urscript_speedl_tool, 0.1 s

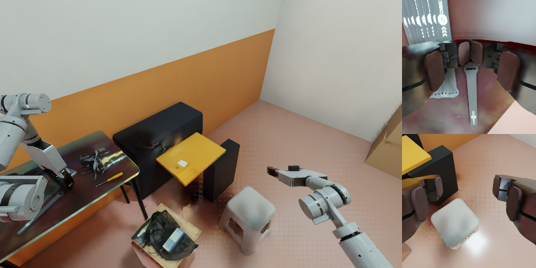R 430 804 677, 1 65 76, 100 -1 0, 101. L -630 771 541, 0 100 0, 90 0 -43, 15. Base. Camera 779, 0 64 77, 100 0 0

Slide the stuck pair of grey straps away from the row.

speedl(in_tool([0.000, 0.000, 0.000, 0.00, 0.00, 0.00]), a=5) # right
rq_move(0) # right
speedl(in_tool([-0.030, 0.008, -0.002, 0.00, 0.00, 0.00]), a=5) # left
rq_move(218) # left
set_base([0.000, 0.000, 0.00])
